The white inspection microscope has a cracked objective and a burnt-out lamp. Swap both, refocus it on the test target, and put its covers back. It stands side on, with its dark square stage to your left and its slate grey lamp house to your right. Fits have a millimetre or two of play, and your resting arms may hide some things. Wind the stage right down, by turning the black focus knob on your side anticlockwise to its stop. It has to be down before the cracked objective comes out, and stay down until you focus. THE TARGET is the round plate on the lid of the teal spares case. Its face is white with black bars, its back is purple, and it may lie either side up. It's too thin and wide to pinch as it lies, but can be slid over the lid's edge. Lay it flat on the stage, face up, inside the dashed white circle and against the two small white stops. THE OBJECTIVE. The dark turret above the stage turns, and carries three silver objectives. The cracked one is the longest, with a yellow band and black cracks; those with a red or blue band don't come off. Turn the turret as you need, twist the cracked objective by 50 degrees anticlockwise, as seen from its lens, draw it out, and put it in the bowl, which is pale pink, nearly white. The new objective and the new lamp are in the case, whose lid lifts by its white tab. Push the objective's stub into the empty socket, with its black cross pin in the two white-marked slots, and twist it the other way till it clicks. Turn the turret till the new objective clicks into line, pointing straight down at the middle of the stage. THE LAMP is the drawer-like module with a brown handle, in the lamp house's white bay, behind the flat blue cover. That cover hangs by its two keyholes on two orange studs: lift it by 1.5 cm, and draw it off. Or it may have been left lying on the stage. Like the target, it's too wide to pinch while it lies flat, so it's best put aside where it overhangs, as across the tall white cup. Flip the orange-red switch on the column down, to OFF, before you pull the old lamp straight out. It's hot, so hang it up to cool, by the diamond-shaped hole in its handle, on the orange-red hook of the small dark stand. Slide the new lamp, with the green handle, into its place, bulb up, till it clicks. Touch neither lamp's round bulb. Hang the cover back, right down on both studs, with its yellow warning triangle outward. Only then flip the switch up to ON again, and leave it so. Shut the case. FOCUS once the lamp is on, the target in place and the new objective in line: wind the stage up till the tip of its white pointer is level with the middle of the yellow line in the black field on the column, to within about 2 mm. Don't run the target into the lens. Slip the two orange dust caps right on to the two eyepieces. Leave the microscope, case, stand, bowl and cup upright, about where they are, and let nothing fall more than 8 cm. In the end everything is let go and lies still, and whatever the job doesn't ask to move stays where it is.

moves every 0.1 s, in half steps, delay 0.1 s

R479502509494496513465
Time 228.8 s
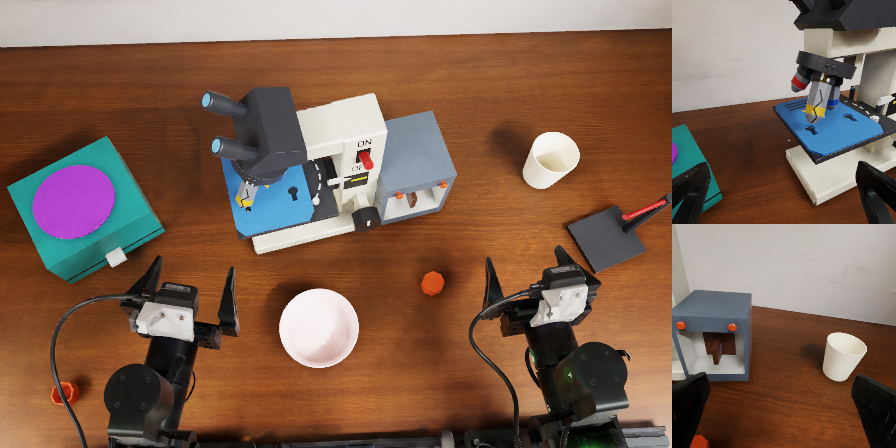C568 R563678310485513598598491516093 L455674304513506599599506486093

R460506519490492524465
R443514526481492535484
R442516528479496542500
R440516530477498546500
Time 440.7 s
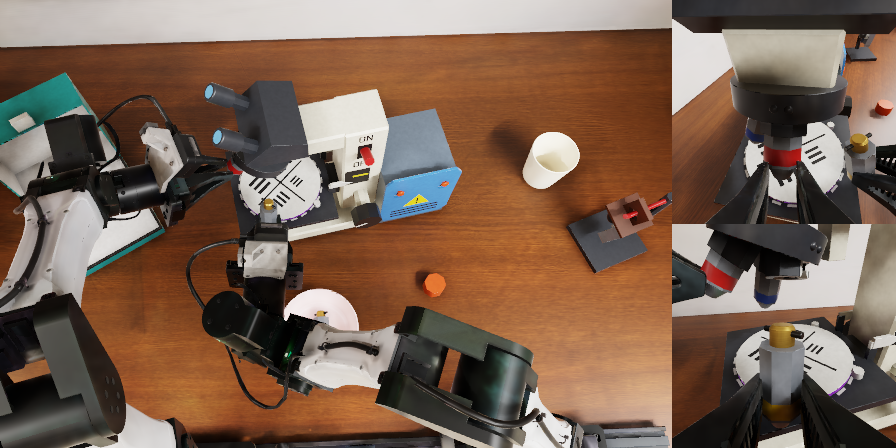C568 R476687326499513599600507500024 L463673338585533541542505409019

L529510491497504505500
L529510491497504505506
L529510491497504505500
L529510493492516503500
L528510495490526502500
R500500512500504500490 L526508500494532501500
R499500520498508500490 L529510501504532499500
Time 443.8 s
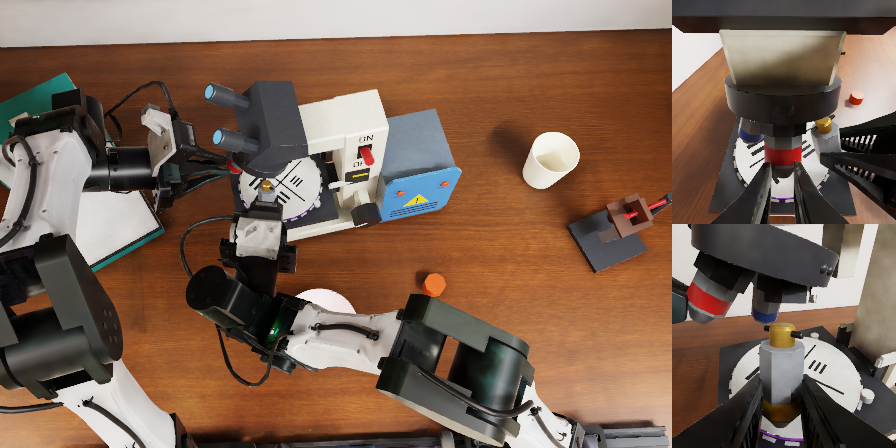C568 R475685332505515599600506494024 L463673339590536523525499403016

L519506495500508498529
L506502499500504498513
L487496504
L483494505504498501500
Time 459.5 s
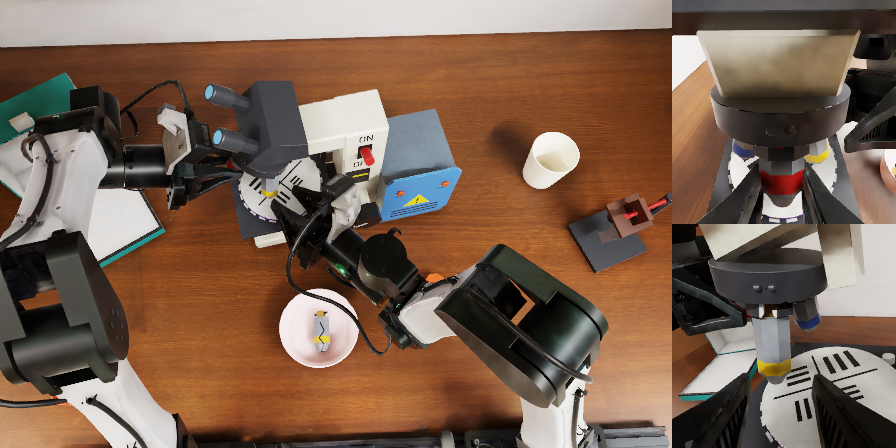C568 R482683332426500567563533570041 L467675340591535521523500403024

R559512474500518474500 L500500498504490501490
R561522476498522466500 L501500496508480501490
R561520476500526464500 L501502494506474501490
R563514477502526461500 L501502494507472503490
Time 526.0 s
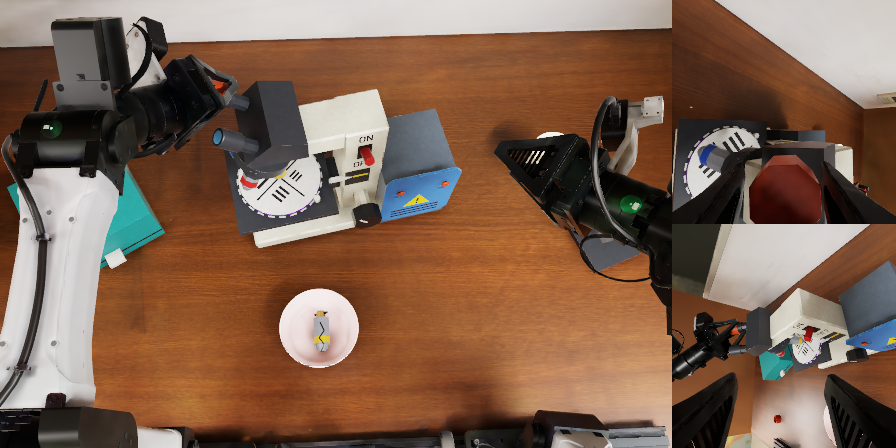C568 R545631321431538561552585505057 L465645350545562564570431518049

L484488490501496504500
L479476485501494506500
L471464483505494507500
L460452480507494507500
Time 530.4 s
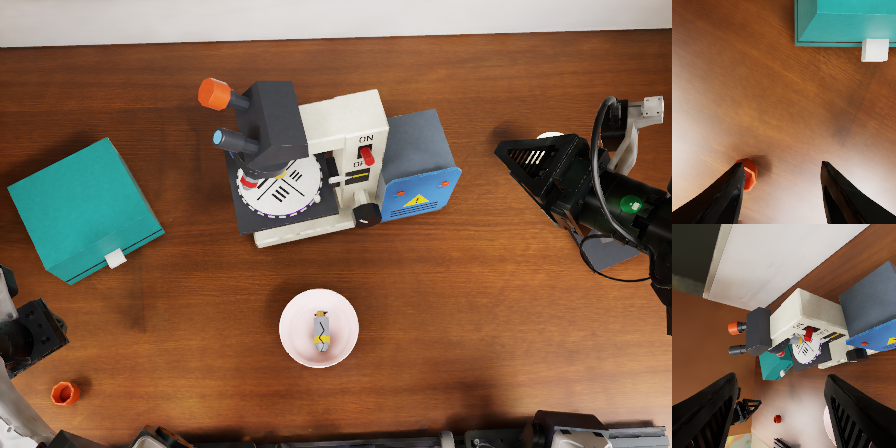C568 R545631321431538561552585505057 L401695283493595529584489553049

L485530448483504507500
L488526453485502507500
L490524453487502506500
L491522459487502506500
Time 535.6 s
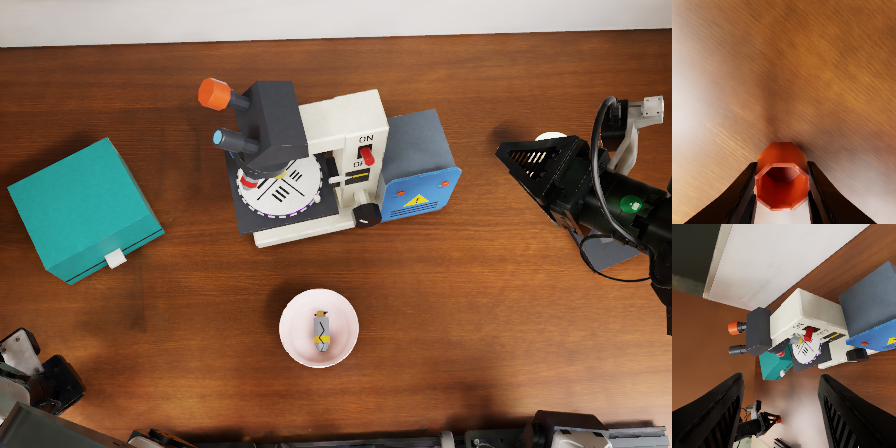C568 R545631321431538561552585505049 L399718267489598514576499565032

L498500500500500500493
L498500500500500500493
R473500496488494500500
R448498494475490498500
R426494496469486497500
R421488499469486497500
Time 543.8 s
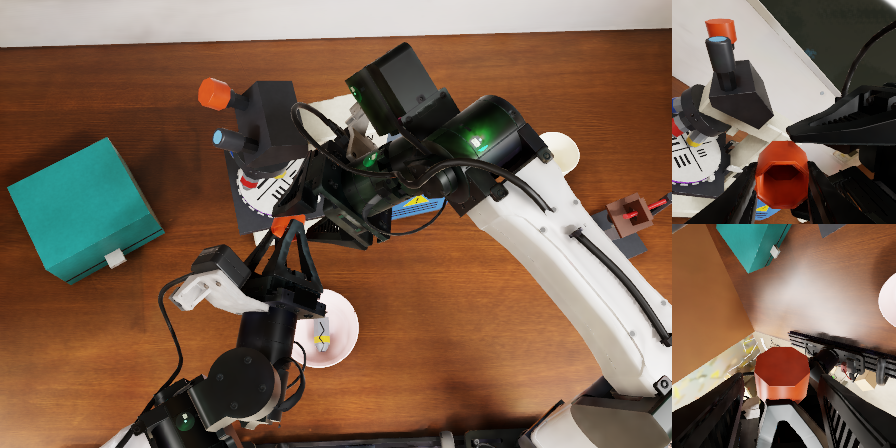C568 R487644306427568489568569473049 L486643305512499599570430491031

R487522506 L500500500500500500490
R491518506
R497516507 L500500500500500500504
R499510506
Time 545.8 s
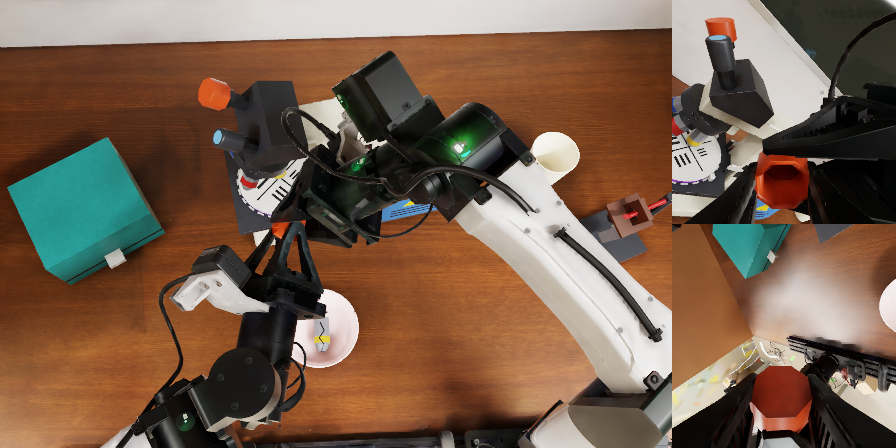C568 R485647307428569491568568472032 L486643305512500599571430491031

L500498500500500500490
hold
L502498500500502500504
hold
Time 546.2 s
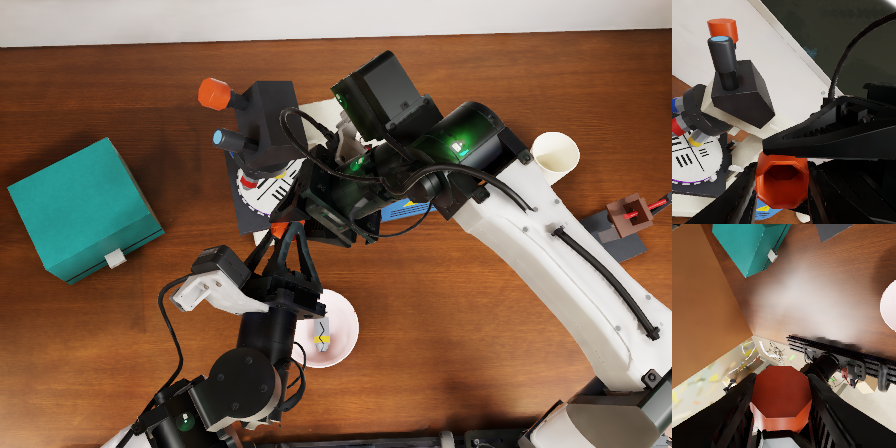C568 R485647307428569490568568473032 L486643305512500599571430492031

L502498500500500498514
L500496500500500500514
R500494500 L500496500500500500509
R498490502
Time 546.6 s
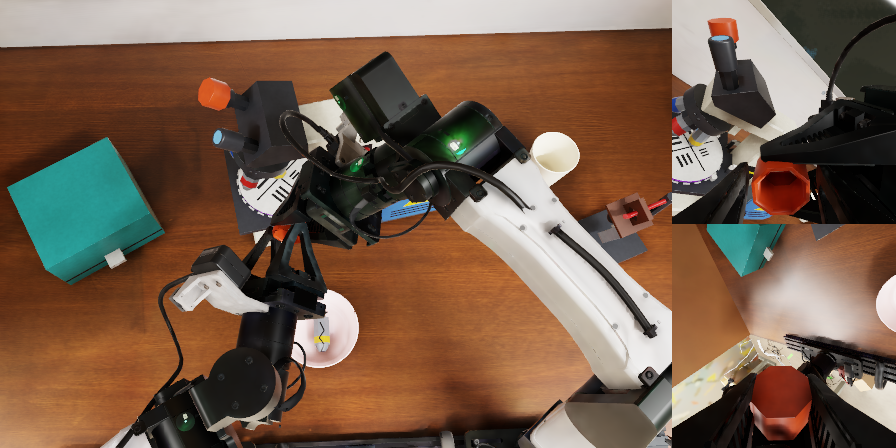C568 R486648307429570489569566473032 L486644305512500599571430492044

R500490502 L500496500
R500490502 L500496500
R498490502 L496494478
R498492500 L495496454
R500492500 L488492437
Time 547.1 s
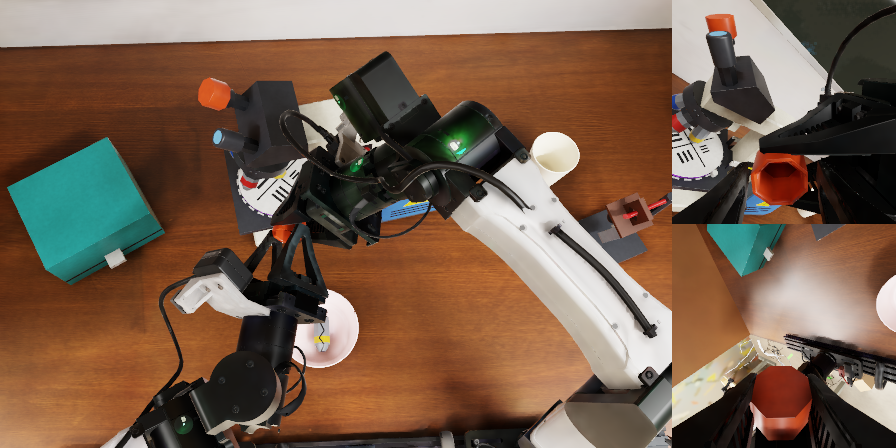C568 R485648307429569489569567473032 L487644303514501599571431490044

R500494502 L479498433502492498500
R502494500 L456518456500480500500
R500494500 L440540481495470509500
R500496500 L427560512494462513500
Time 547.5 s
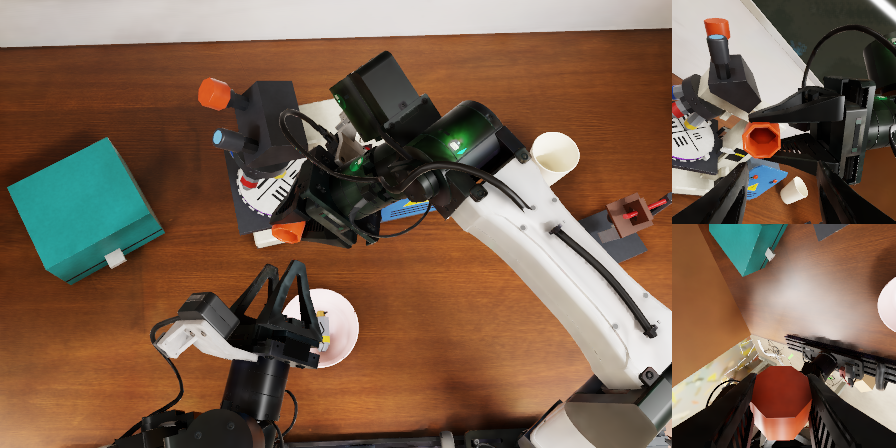C568 R485647307429569489569567473032 L485641293515498599568428488044

R502496500 L426560530493462509500
R502496500 L440554532495470507500
R502496498 L442554530492472503500
R502496498 L440558530492474503500
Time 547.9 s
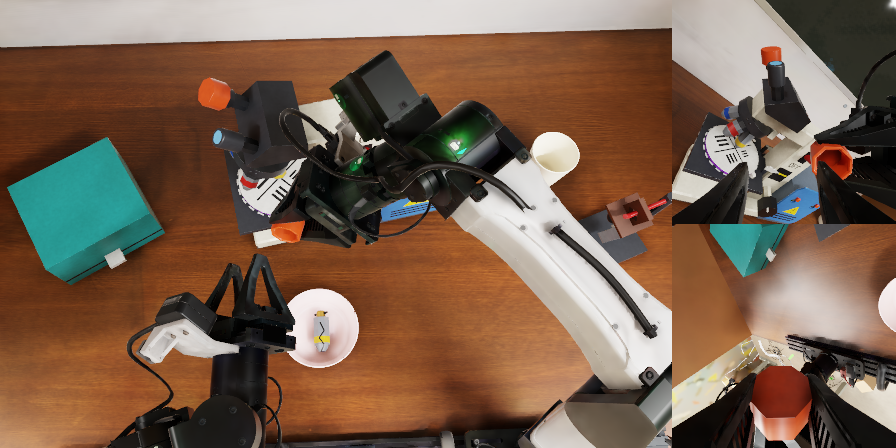C568 R485647307428569490569567473032 L474648296496501600574433504044

R502496498 L446554527494478501500
R497498509514496498490 L447556523492480501500
R493502519525494494490 L445560523490482502500
R491502522529492493490 L448556519492484499500
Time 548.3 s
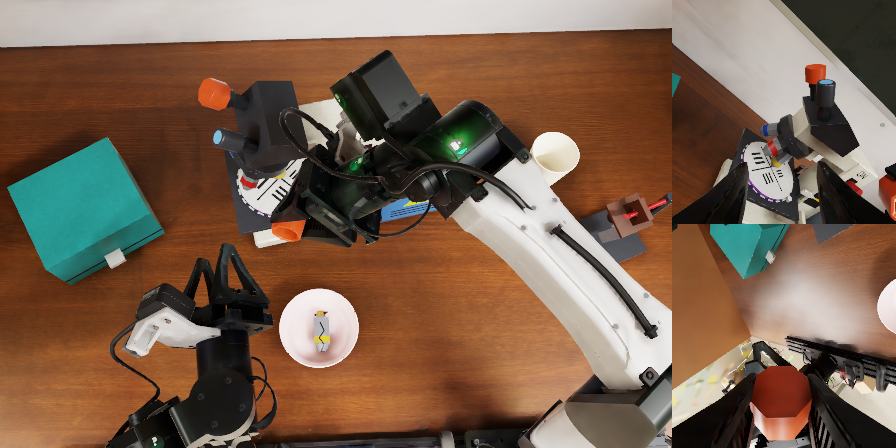C568 R485647308429570492569567474032 L464654301480504598574435518044

R489508522533488489490 L448560515492484499500
R488516524536488486490 L443562513490482500500
R488520524534488484490 L447560511490482500500
R488528526533488480490 L444560507489482498500
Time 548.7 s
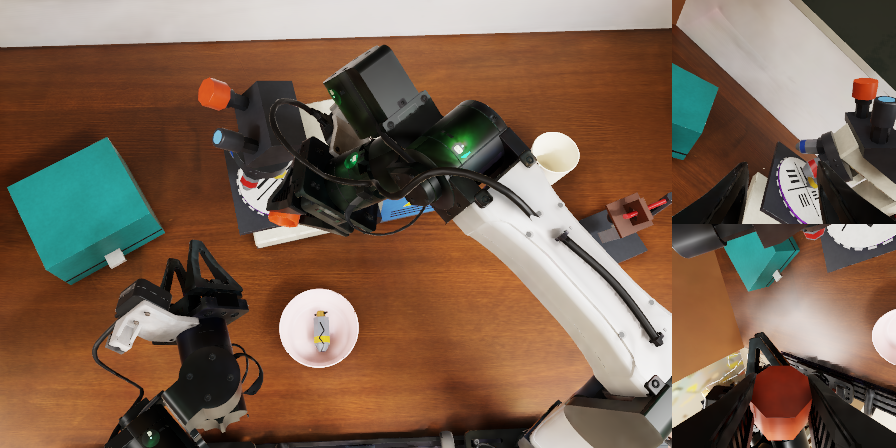C568 R484644311431572501571569489032 L453661303467507594571437530044

R486526529535488480490 L439564502487480496500
R486532527531488479490 L443560499489482496500
R486532529535488476490 L470544501493492495500
R485530531540488473490 L490530502
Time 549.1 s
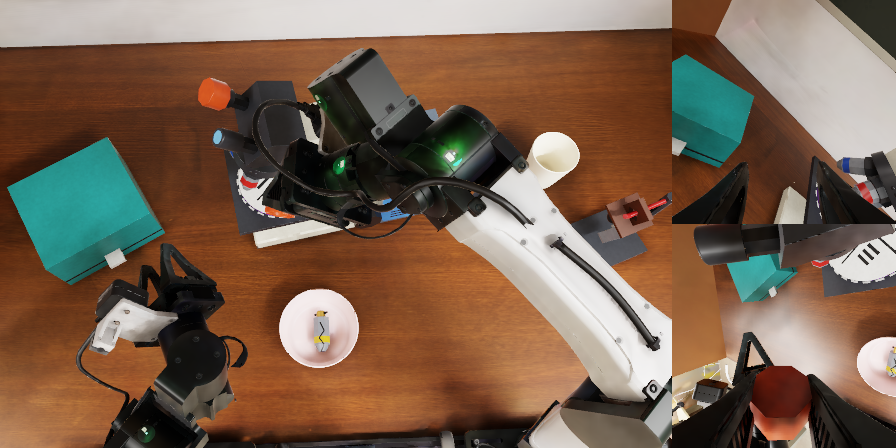C568 R483644313435575511576565504032 L443667303455512589567439542044

R485524531544486471490 L498524500
R487522531547486468490 L498522500
R489520532547488466490 L498522498
R489518532549488466490 L498524498
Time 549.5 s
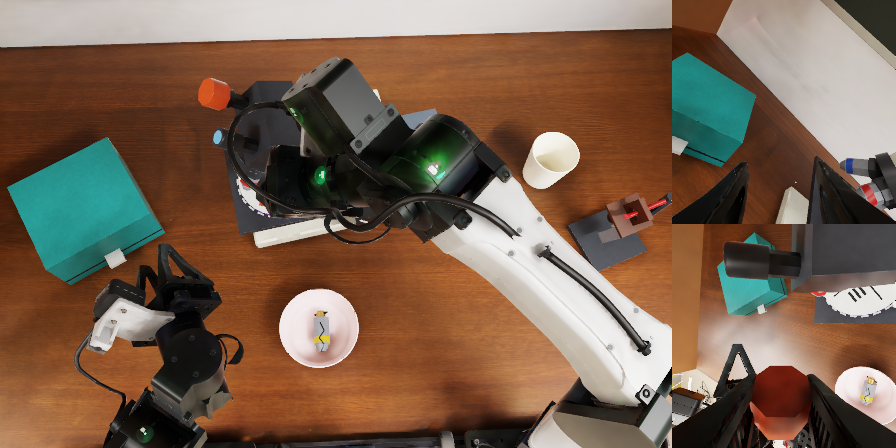C568 R481643316442577524581554522032 L443668304456513589567439542044

R489514530549490466490 L498518498
R488512528549490466490 L498510500
R486508529549490466490
R486504529551490465490
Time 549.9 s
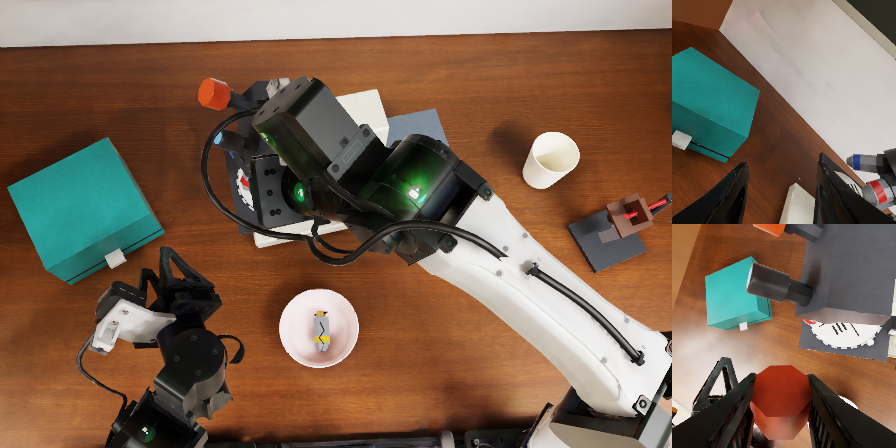C568 R479641318449576541585537538032 L443671303456514589566439543044

R484502527551490465490
R484504525551490463490
R482508523548492462490
R481512521548492462490
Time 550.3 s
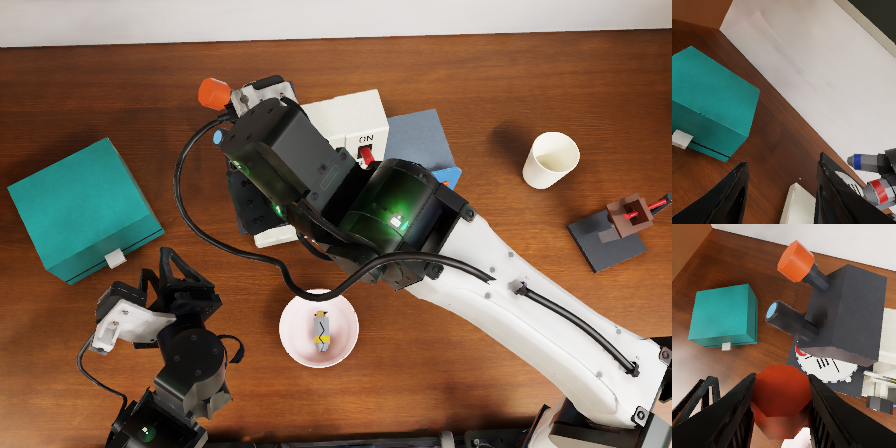C568 R476635320453567558585516550032 L443671303456514589566439543044

R477518522548492460490
R475528522548492458490
R473534521545492454490
R469538521545494452490
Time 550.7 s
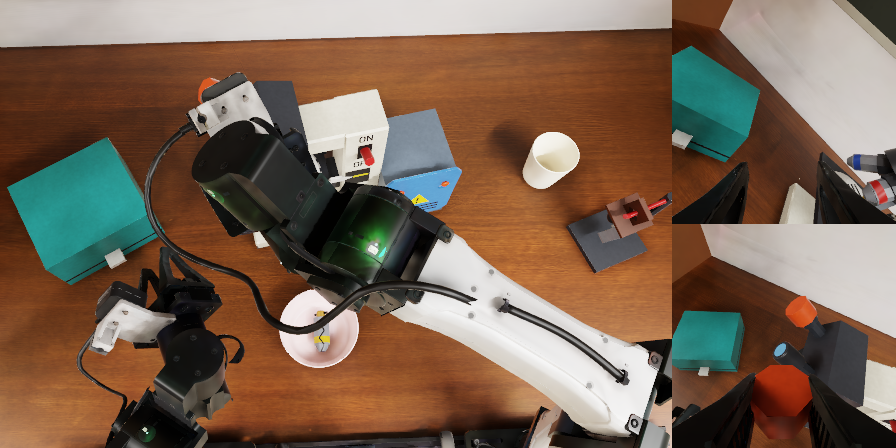C568 R471629322455552572583495556032 L443671303456514589566438543044

R465540522545494452490
R461552523545494450490
R459560525544496446490
R459564525544496444490
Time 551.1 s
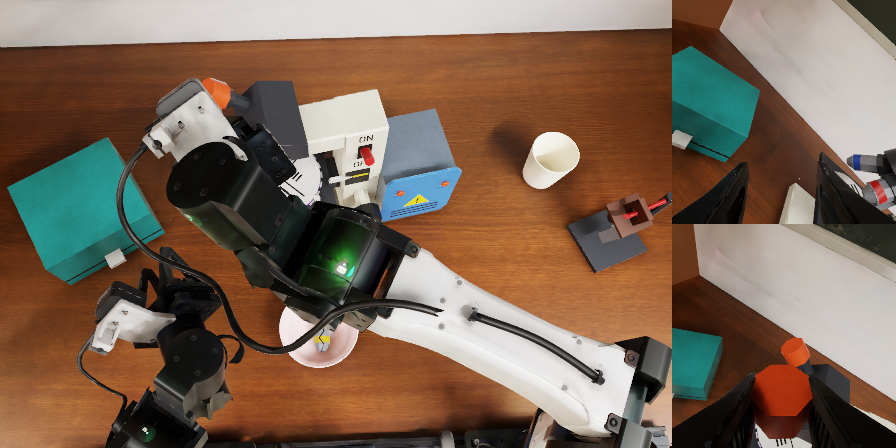C568 R465624325456535583580472554032 L443671303456514589566438543044

R459570525544498444490
R461574525541500443490
R470586525537502441490
R478596524533502442490
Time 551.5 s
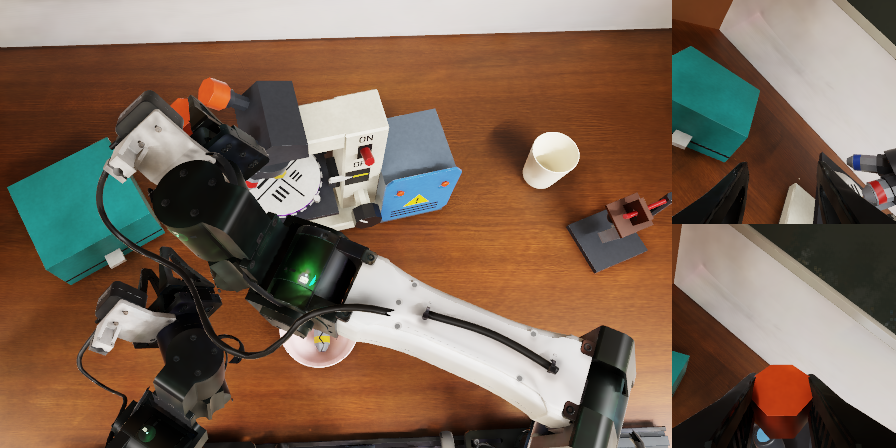C568 R459623329459517590575450544032 L443671303456514589566438543044

R486592516520502450490
R496590513509502458490
R502582510501502469490
R504576510498502476490
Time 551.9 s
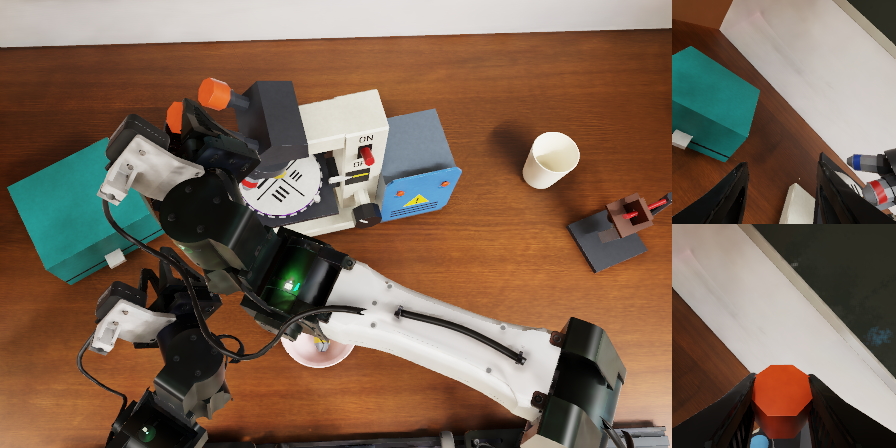C568 R458628331461511591566434536032 L443671304456514589566438543044

R505568507497502482490
R507560507498502486490
R511558508498502486490
R514552510498502488490
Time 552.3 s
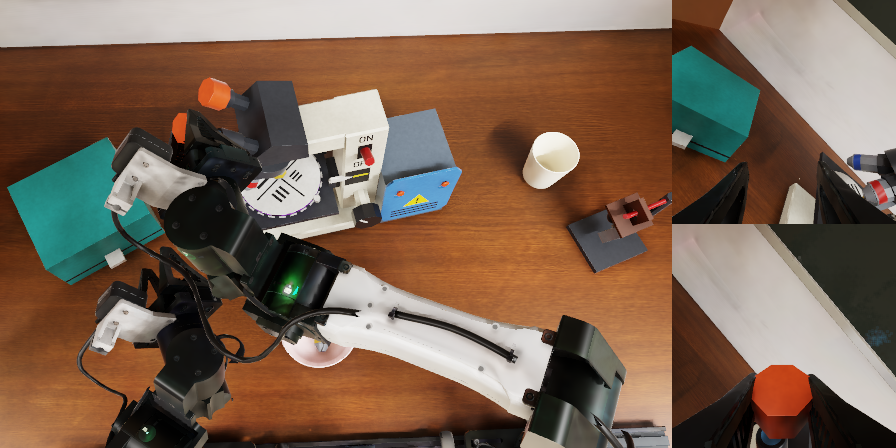C568 R458633331461512591563432536032 L443671304456514589566438543044

R513542508498502490490
R511532506496502490490
R509526503497500492490
R509524503497500492490
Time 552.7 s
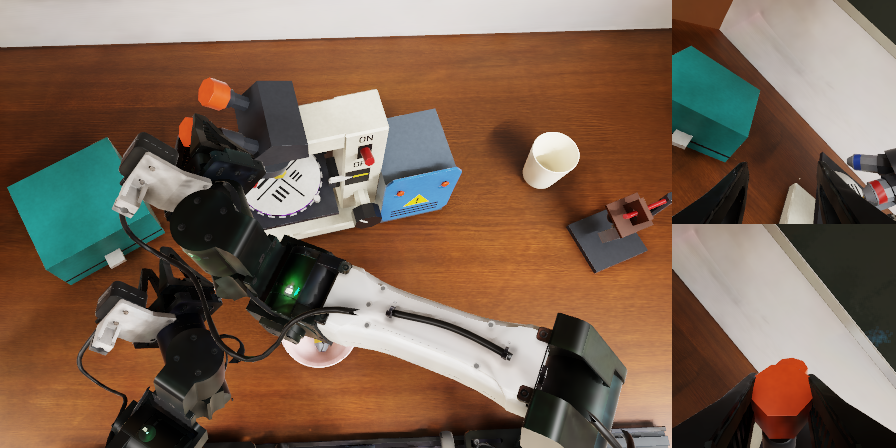C568 R459636331462513592563431536032 L443671304456514589566438543044

R509524503499500492490
R507524503499500492490
R505520503499500492490
R502510502
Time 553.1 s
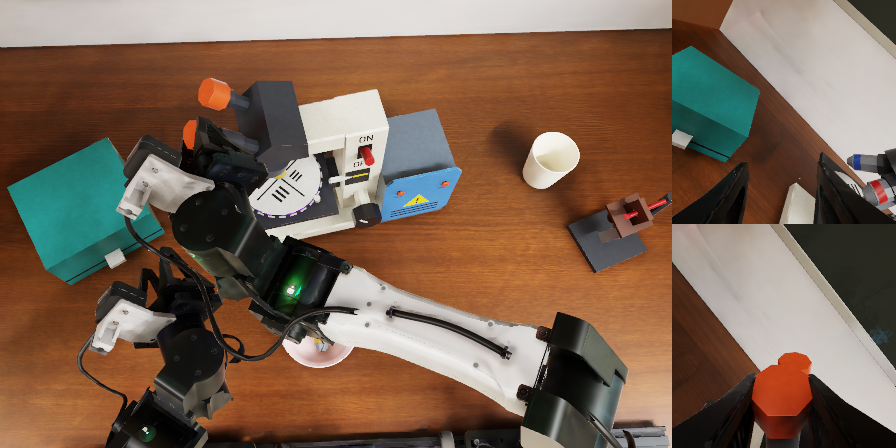C568 R459638332463514592561430536032 L443671304456514589566438543044

R502508500
R500506500
hold
hold
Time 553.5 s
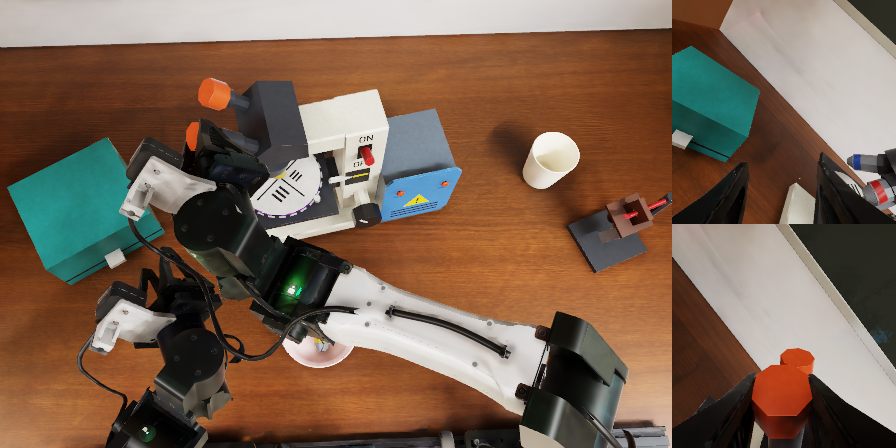C568 R460639332463515592560429536032 L443671304456514589566438543044

hold
R502498500500500502490
R506498499
R508500501
R508500501
R506500501
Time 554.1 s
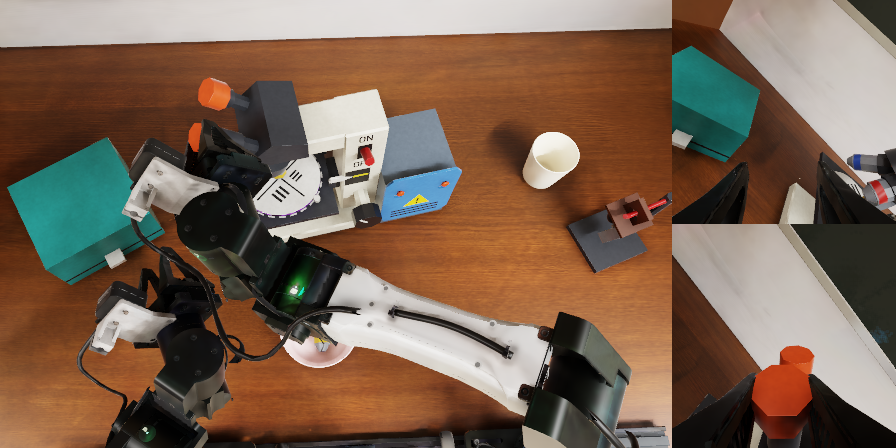C568 R461639332463516592560428536032 L443671304456514589566438543044

R504500501
R502502502
R503502504
R505502503
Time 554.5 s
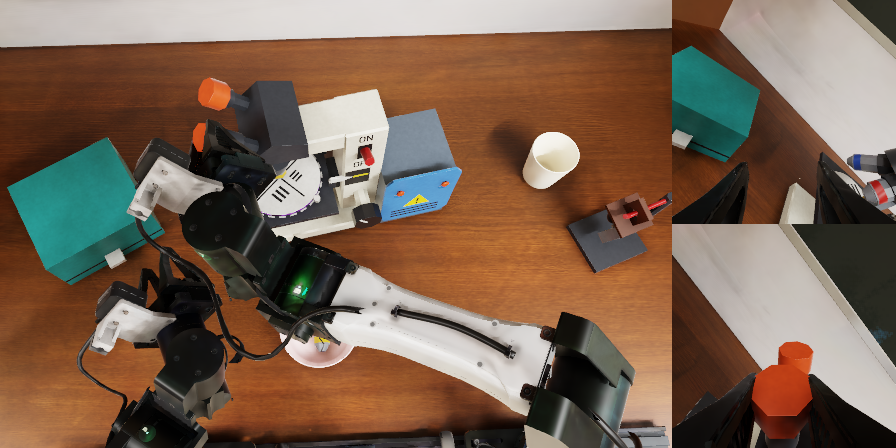C568 R461640332464516592560428536032 L443671304456514589566438543044

R505504503
R505504503
R505506503
R502502502
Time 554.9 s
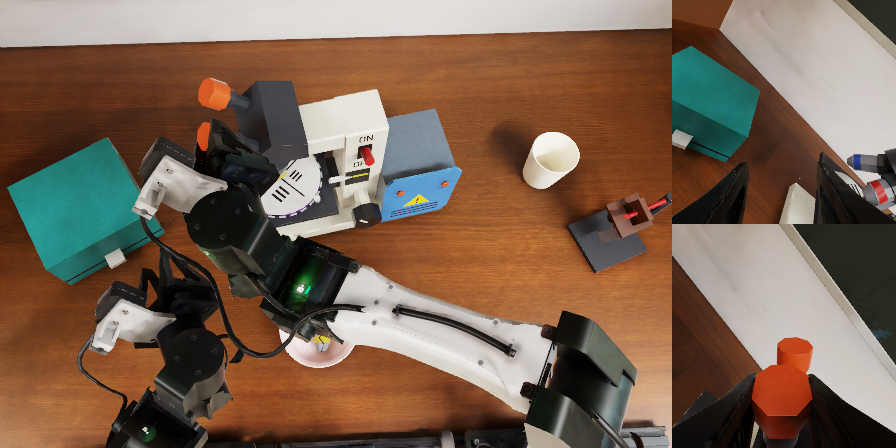C568 R462641333464515592560429536032 L443671304456514589566438543044

hold
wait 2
R500502502496504501490
R503504504492508499490
R505506503489512498490
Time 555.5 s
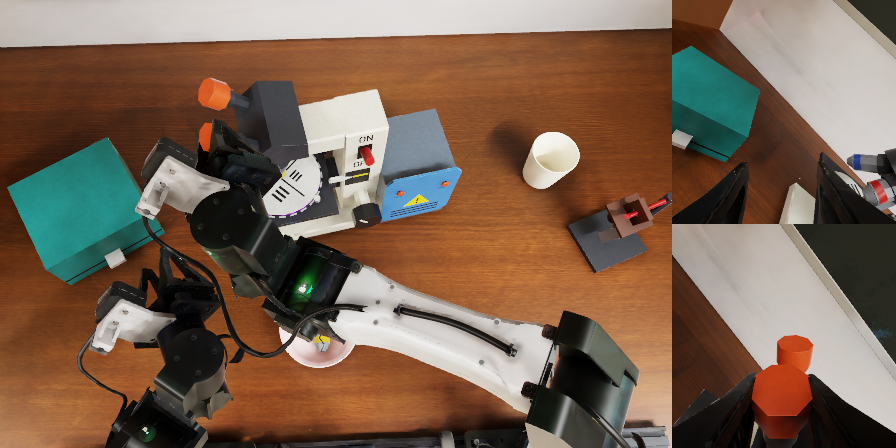C568 R463641333464516592560428536032 L443671304456514589566438543044

R503504504488514500490
R505508505488518500490
R510510509490522500490
R512514512494522499490
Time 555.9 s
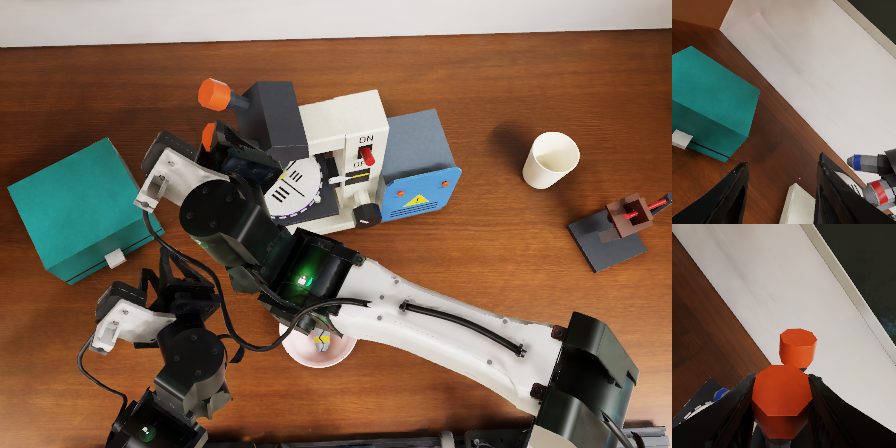C568 R464642333466524591558430541032 L443671304456514589566438543044

R516516514498522498490
R516518512500520498490
R516518510500516498490
R516518510501516496490
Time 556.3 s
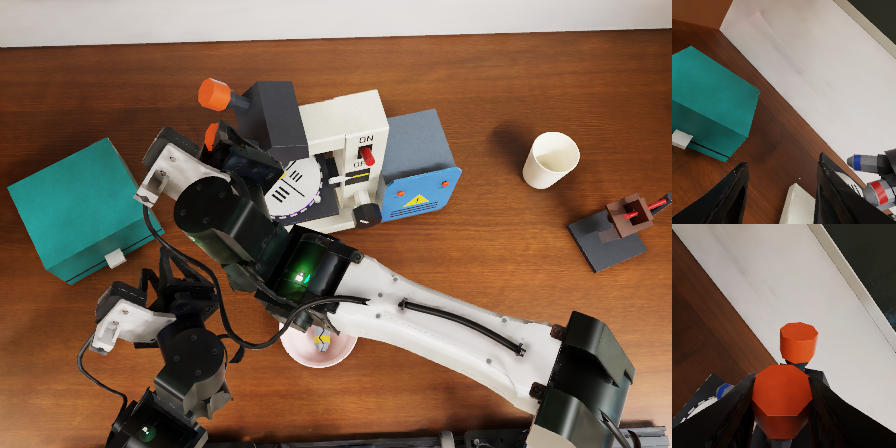C568 R464643333468526591560431541032 L443671304456514589566438543044

R513518508501516496490
R513518508501516496490
R513518508501516496490
R513518508501516496490
R513518508501516496490
R511516506501514494490
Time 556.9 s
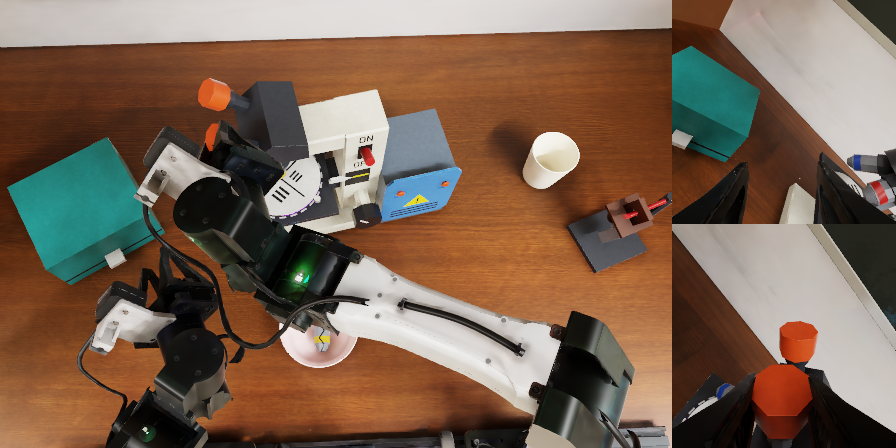C568 R465643334469526591561431540032 L443671304456514589566438543044

R509514507501510496490
R509514507501510494490
R509514507501508494490
R509512505501508494490
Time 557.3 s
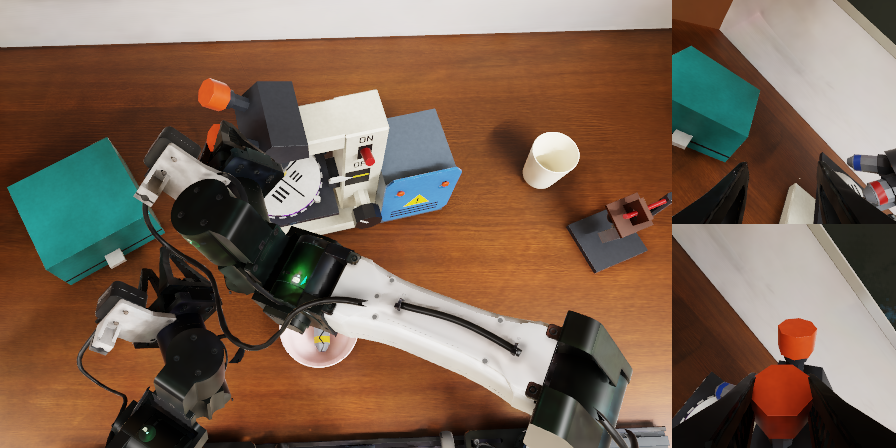C568 R465643334470526592562432539032 L443671304456514589566438543044

R509514507499508494490
R509514507499508494490
R509514507501508494490
R509512505501508494490
R509514505501508494490
R509514505499508494490
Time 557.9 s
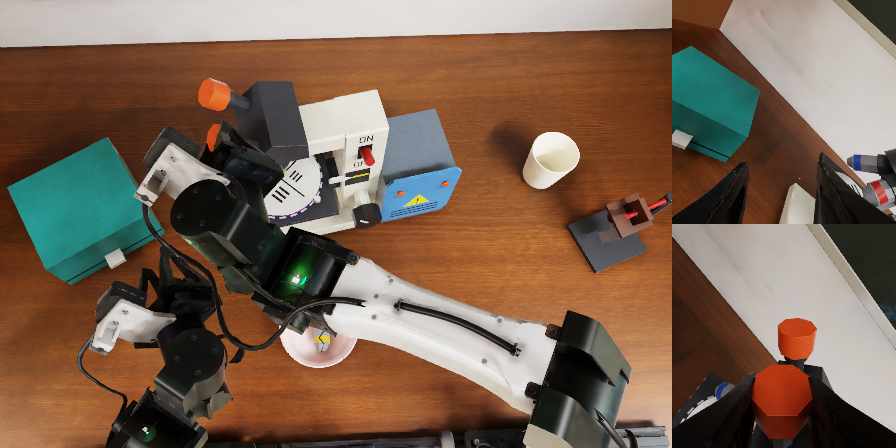C568 R465643334471526592562432539032 L443671304456514589566438543044

R509512507499508494521
R509512507499506494521
R503508506501504496513
R490504502
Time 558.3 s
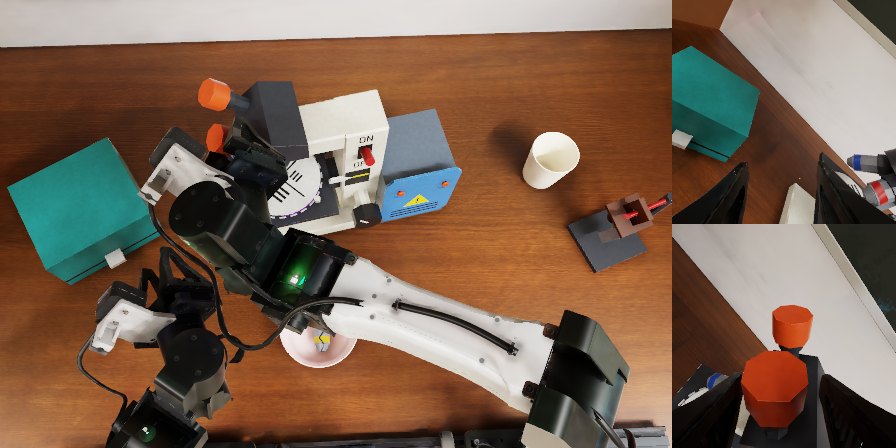C568 R467644334477526594561429535051 L443671304456514589566438543044

R488504500498494502500
R488502498498492502500
R488498498498492502500
R489498498498494502500
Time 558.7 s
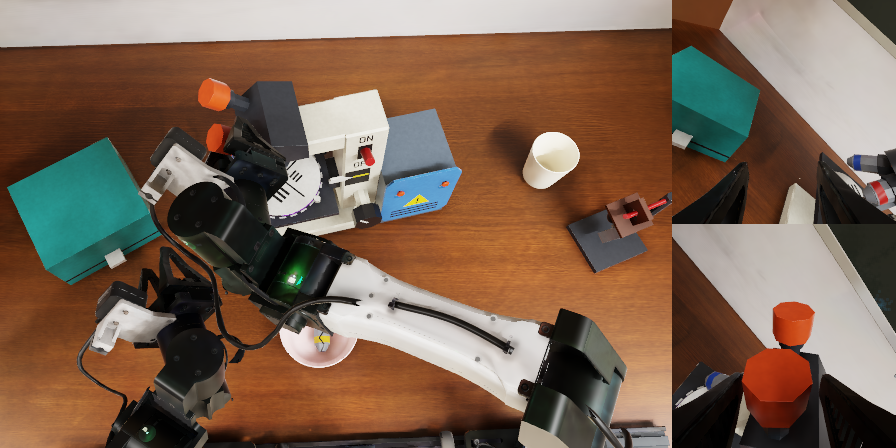C568 R467645335478526594561429535051 L443671304456514589566438543044

R492498499
R494496499
R496490490501494504500
R497482480501494506500
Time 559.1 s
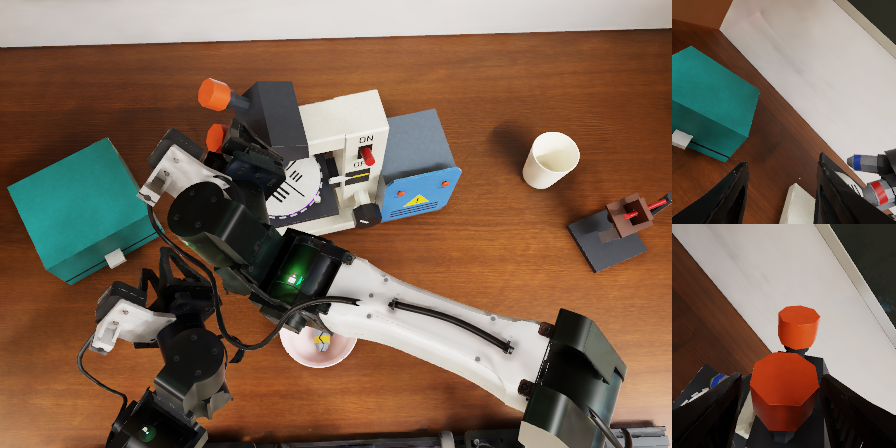C568 R466645334475527593561430536051 L443671304456514589566438543044

R504478463499494504500
R512474449499496504500
R527472433499496508500
R538468421500498514500
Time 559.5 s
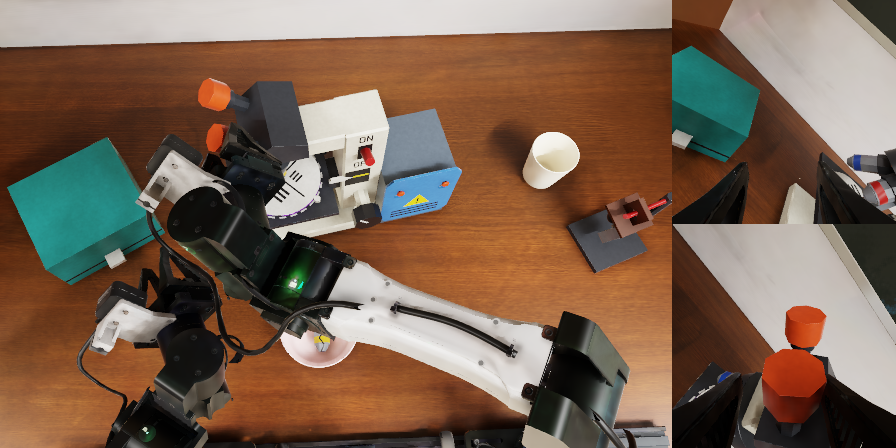C568 R466646331473528592560430539051 L443671304456514589566438543044

R560484431498502523500
R574502445495504531500
R569510464495506529500
R567518467493504530500
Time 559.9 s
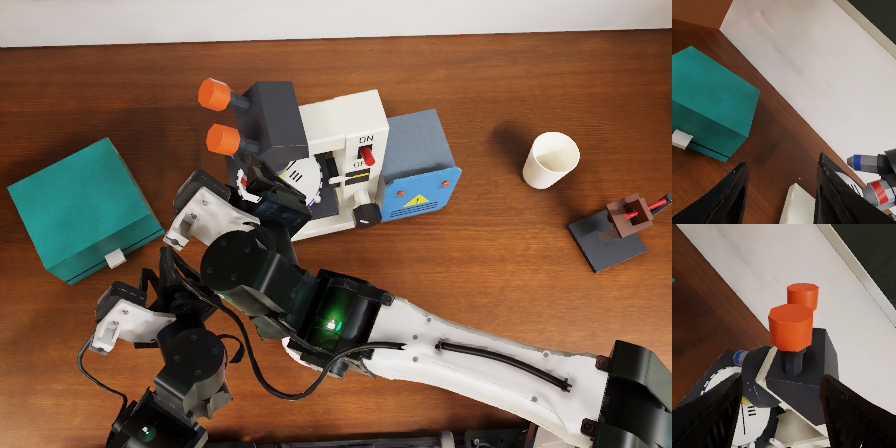C568 R473646322469527591565436541051 L443671304456514589566438543044

R569524466491502534500
R562522470493500530500
R562520470491498532500
R566526469489498534500
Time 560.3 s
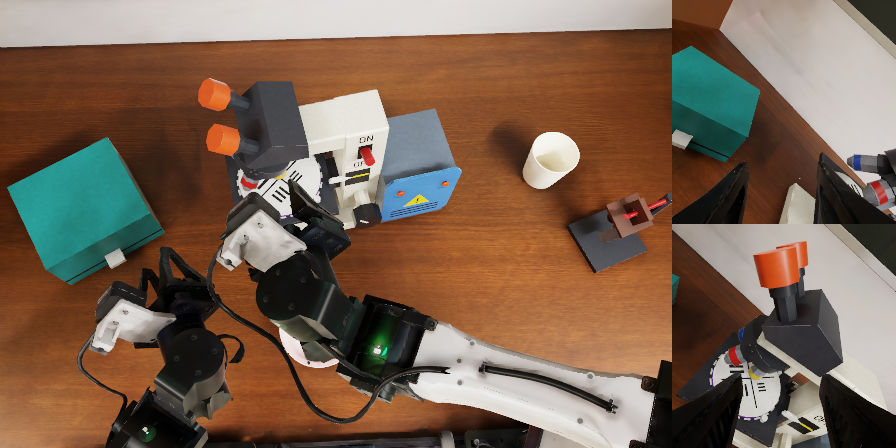C568 R483652317465526590573447543051 L443671304456514589566438543044

R561526474491500530500
R559526474491500532500
R559528474491500532500
R561530476490500528500
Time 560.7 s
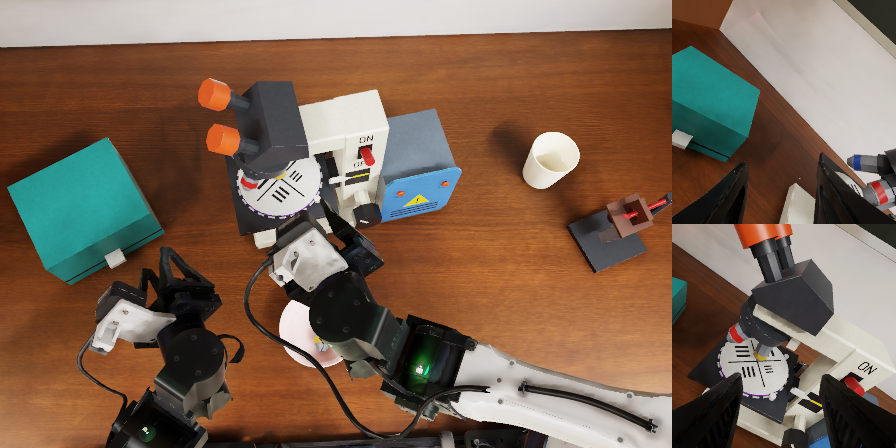C568 R492657313461524589580461546051 L443671304456514589566438543044

R540516483493500521500
R532512485493498519500
R530514485495498517500
R534516484495500517500
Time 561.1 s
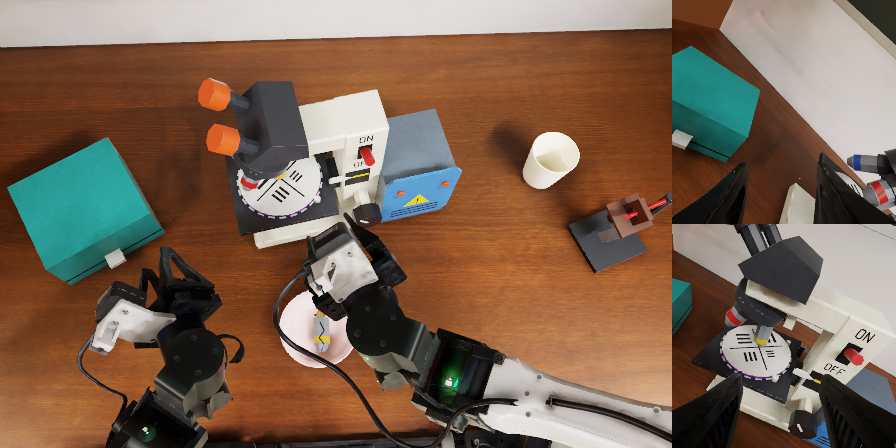C568 R498661311459524588583470547051 L443671304456514589566438543044

R530512487496500515500
R527510490496500513500
R525508490496500511500
R522508488496500511500
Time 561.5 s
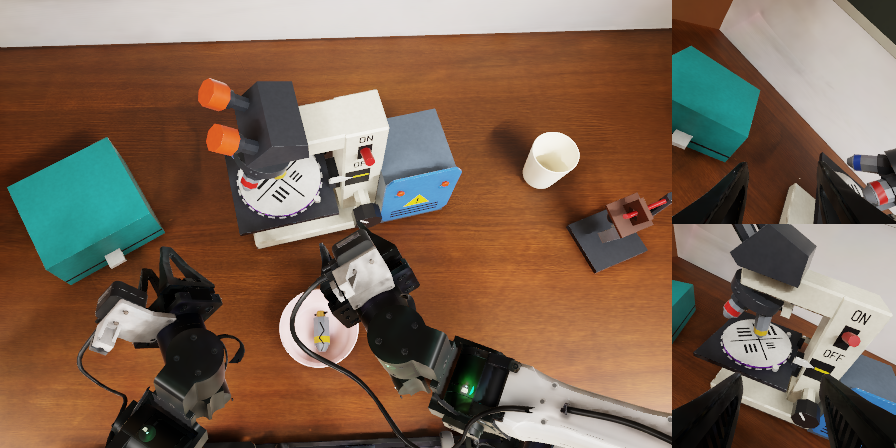C568 R502663310457523587584476548051 L443671304456514589566438543045

R522508488498500511500
R523510490498500511500
R519506493497500509500
R513504494499500506500
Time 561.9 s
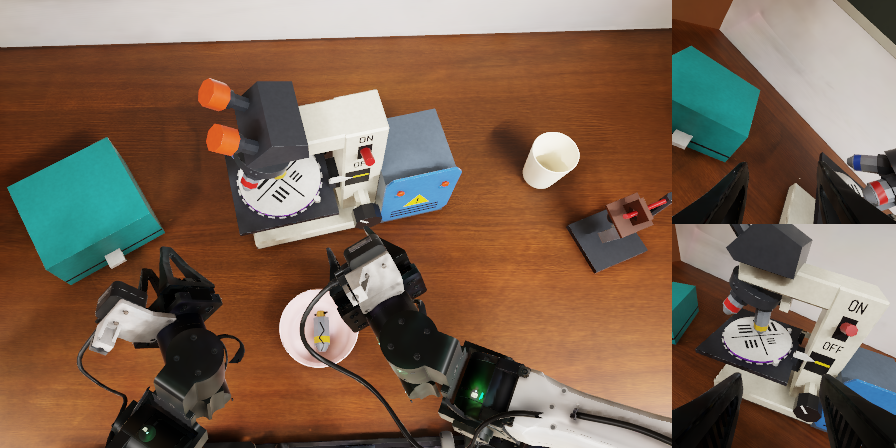C568 R504664309456522587585480549051 L443671304456514589566438543045

R509502494
R512502496
R512504496
R512502496
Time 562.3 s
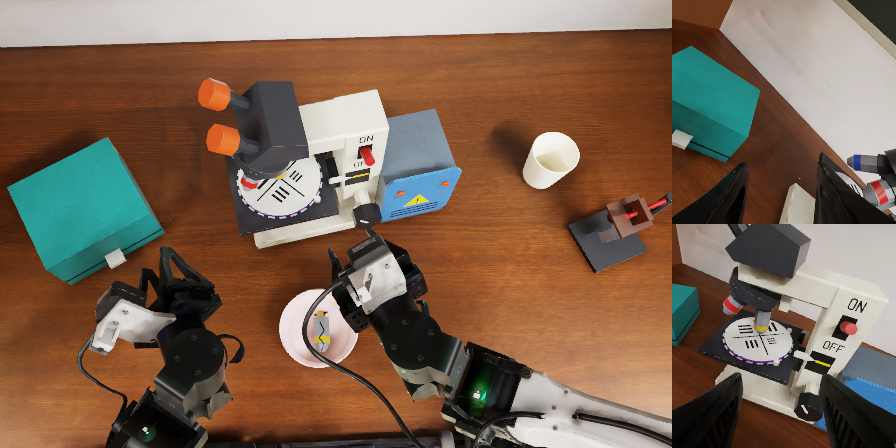C568 R504664309455522587585481549051 L443671304456514589566438543045

R508502497
R504500497
hold
hold
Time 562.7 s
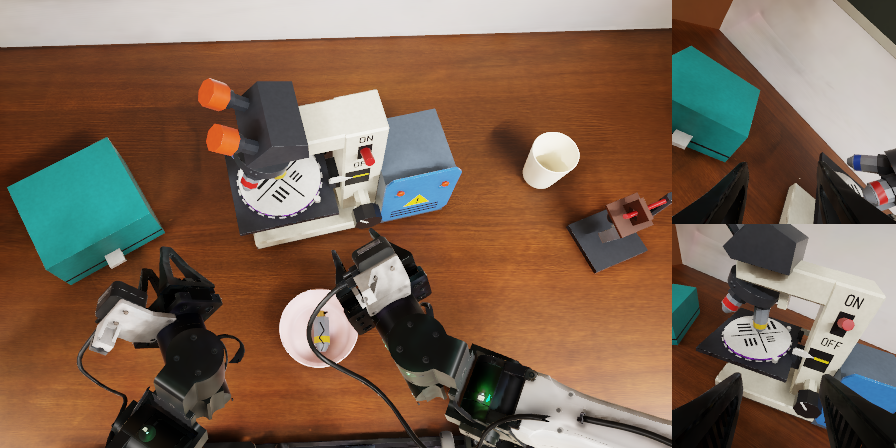C568 R505665308455522587585482549051 L443671304456514589566438543045

hold
hold
hold
hold
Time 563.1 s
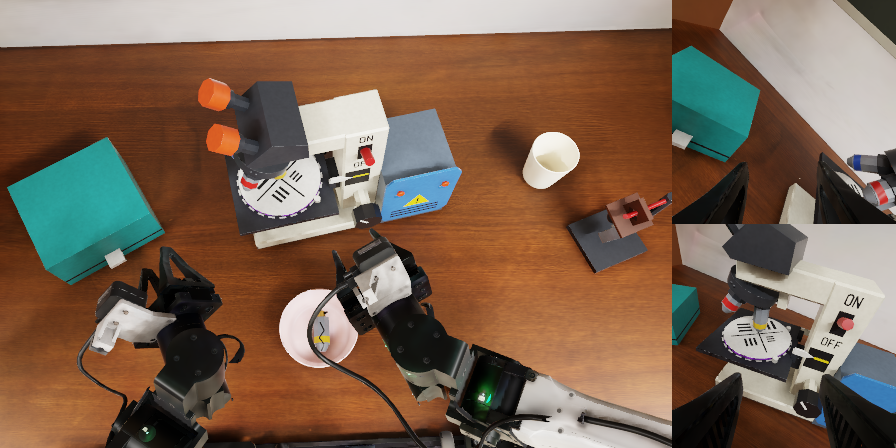C568 R505665308455522587586482549051 L443671304456514589566438543045

hold
hold
hold
hold
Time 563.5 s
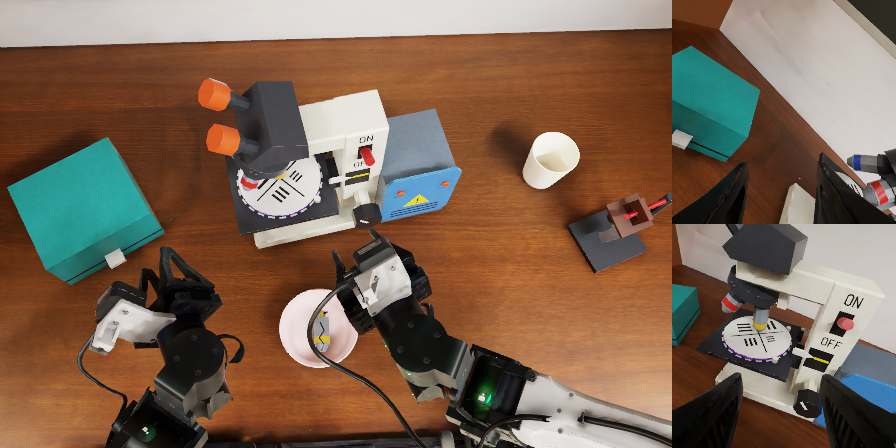C568 R505665308455522587586482549051 L443671304456514589566438543045

hold
hold
hold
